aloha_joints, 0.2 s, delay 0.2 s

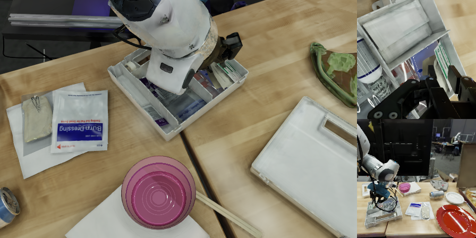R joints 7 -5 8 -142 30 117 -17, 350 198 60, -36 36 -86, -15 89 44, 25. Camera 729 113 554, -45 2 -89, 0 100 2
[0.131, -0.080, 0.136, -2.474, 0.529, 2.049, -0.304, 0.28]

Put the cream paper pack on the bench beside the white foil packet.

[0.091, -0.037, 0.082, -2.455, 0.669, 1.950, -0.443, 0.00]
